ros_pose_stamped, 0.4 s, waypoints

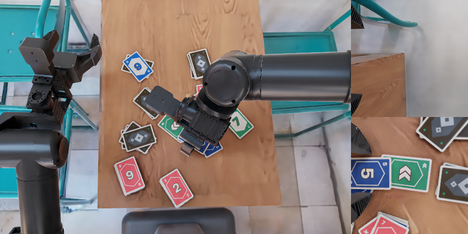R 310 -58 18, 0 0 -100, 82 -57 0, 61. L 578 232 118, 94 -15 -29, -15 -99 1, 94. Camera 189 -1 750, 24 -1 -97, -4 -100 0
right_pose: {position: {x: 0.3099, y: -0.0577, z: 0.0178}, orientation: {x: -0.885, y: -0.465, z: 0.002, w: 0.001}}
right_gripper: {position: 0.0610}
left_pose: {position: {x: 0.5775, y: 0.2320, z: 0.1181}, orientation: {x: 0.802, y: -0.058, z: 0.592, w: 0.052}}
left_gripper: {position: 0.0944}

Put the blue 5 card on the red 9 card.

right_pose: {position: {x: 0.3111, y: -0.0591, z: 0.0105}, orientation: {x: -0.886, y: -0.464, z: 0.002, w: 0.001}}
right_gripper: {position: 0.0605}
